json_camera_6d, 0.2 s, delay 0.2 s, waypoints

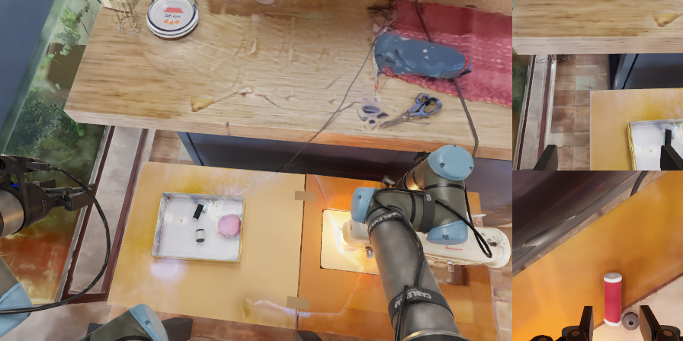R 401 93 932, 4 35 94, 77 59 -25, 43. L -387 32 684, 11 -20 97, 99 11 -9, 87. Camera 985, -4 -35 -94
{"right": {"position": [0.401, 0.093, 0.932], "rotation": [0.638, -0.730, 0.246, 0.769, 0.587, -0.253], "gripper": 0.043}, "left": {"position": [-0.387, 0.032, 0.684], "rotation": [0.091, -0.972, -0.215, 0.990, 0.112, -0.089], "gripper": 0.087}}

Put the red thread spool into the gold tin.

{"right": {"position": [0.402, 0.100, 0.964], "rotation": [0.638, -0.731, 0.244, 0.769, 0.587, -0.252], "gripper": 0.042}, "left": {"position": [-0.387, 0.032, 0.683], "rotation": [0.089, -0.973, -0.215, 0.990, 0.110, -0.090], "gripper": 0.088}}
